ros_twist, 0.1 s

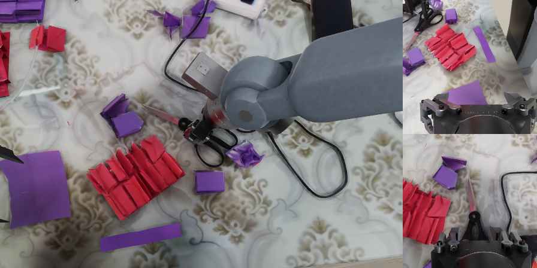R 430 -5 56, 22 27 -94, 76 -65 0, 53. L 315 309 126, -11 -49 -86, -98 22 0, 99. Camera 107 19 925, 33 -4 -94, -11 -99 0

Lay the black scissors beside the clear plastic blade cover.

right_twist: {linear: {x: 0.007, y: 0.008, z: -0.039}, angular: {x: 0.00, y: 0.00, z: -0.03}}
right_gripper: {position: 0.054}
left_twist: {linear: {x: 0.000, y: 0.000, z: 0.000}, angular: {x: 0.00, y: 0.00, z: 0.00}}
left_gripper: {position: 0.100}
